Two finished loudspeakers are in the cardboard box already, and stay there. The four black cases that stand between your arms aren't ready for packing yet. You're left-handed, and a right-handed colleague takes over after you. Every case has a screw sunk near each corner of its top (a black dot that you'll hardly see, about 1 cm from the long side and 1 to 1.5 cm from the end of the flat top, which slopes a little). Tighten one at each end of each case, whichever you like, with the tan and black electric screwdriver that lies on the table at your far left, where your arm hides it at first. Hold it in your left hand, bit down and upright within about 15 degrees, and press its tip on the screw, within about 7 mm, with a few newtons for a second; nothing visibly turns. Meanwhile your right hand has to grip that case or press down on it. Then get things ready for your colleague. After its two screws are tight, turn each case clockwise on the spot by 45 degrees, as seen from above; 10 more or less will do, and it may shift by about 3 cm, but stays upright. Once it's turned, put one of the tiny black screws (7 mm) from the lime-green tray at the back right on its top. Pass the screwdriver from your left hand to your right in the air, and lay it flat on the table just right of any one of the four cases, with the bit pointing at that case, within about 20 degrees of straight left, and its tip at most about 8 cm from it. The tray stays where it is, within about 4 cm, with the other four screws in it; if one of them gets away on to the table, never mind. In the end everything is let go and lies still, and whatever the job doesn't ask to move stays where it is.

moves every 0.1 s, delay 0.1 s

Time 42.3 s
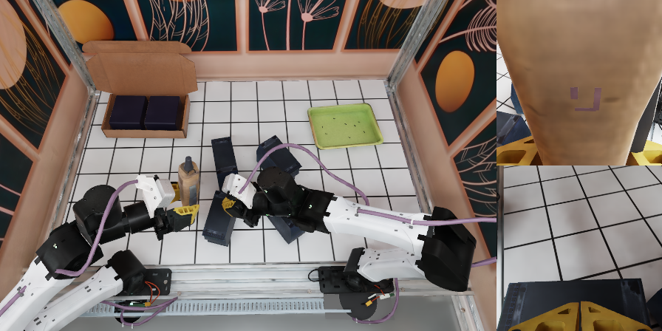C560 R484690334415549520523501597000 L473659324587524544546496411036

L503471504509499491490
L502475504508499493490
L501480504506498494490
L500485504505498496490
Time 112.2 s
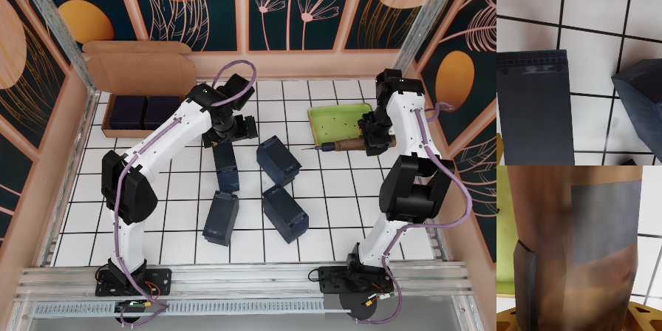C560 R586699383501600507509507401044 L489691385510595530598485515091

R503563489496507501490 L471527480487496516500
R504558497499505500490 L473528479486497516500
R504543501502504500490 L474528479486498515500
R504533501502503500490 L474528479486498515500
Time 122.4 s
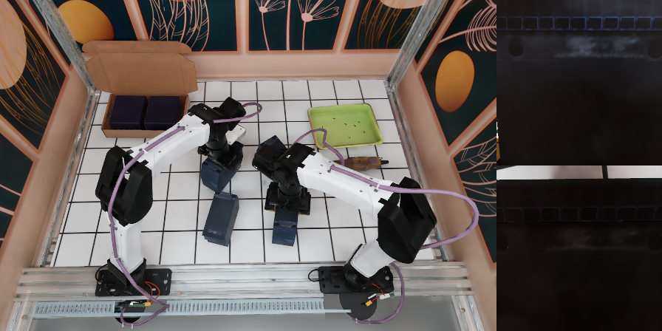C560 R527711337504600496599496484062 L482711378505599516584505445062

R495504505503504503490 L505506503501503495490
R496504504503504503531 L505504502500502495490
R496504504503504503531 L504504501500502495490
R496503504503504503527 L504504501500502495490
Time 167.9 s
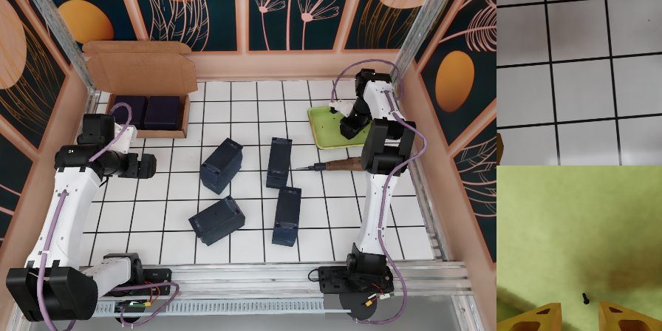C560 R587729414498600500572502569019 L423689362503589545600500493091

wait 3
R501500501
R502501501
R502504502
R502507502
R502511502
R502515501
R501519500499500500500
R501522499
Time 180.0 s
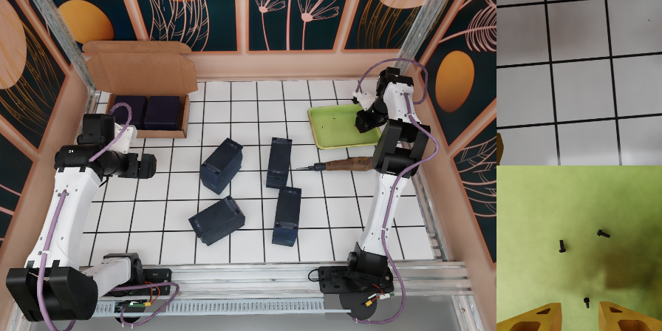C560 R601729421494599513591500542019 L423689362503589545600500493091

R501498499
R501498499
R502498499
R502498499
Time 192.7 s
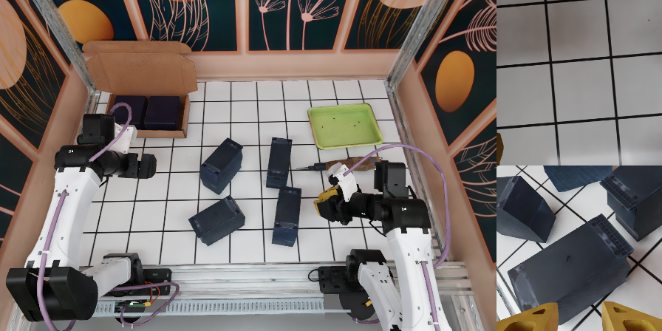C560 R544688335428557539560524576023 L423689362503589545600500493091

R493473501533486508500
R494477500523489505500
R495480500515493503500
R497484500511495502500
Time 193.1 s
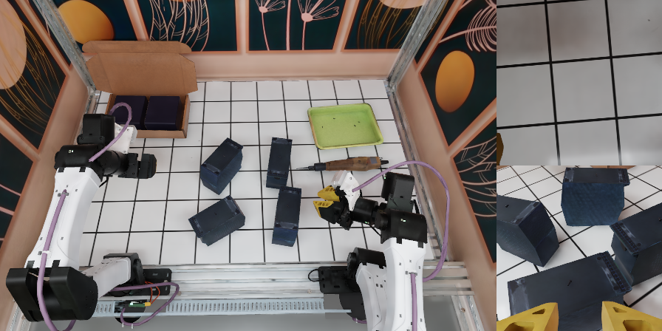C560 R542684335419540543550508586023 L423689362503589545600500493091

R498486501509497502500
R499487501508497502500
R499489501507498501500
R500491501505499501500
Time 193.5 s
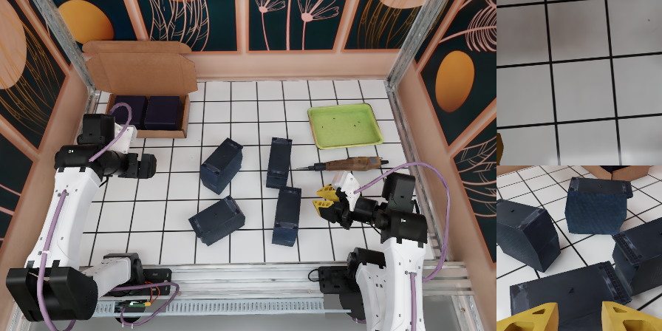C560 R542683335417537543547504588023 L423689362503589545600500493091

R500493501
R500494501
R500495501
R500497501
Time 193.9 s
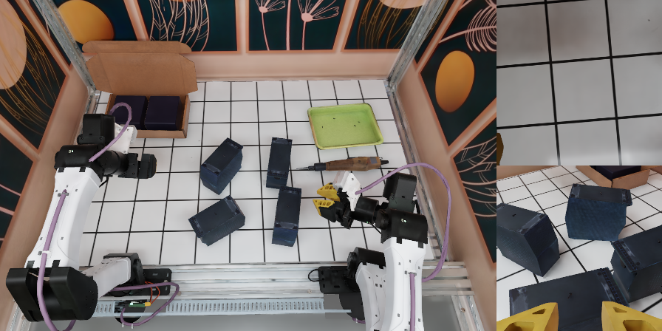C560 R541681335417535543546502589023 L423689362503589545600500493091

hold
hold
hold
hold
hold
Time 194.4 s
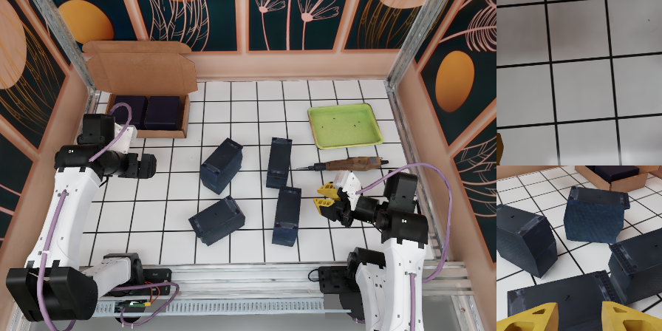C560 R542680335417534544546500589023 L423689362503589545600500493091

hold
hold
hold
hold
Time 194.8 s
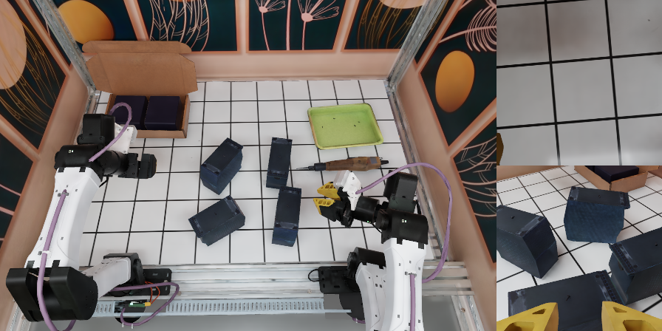C560 R542680335417534544547501588023 L423689362503589545600500493091

hold
hold
hold
hold
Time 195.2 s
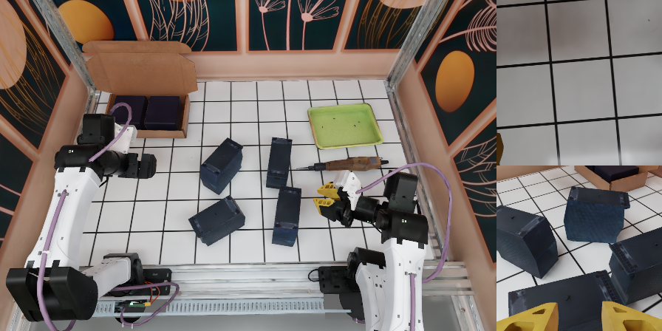C560 R542680335417534544547501588023 L423689362503589545600500493091

hold
hold
hold
hold
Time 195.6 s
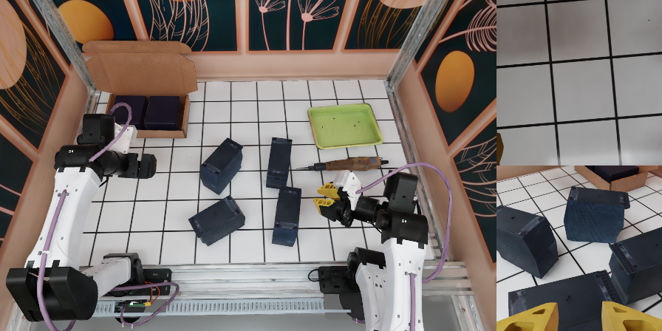C560 R542680335417534544547501588023 L423689362503589545600500493091

done
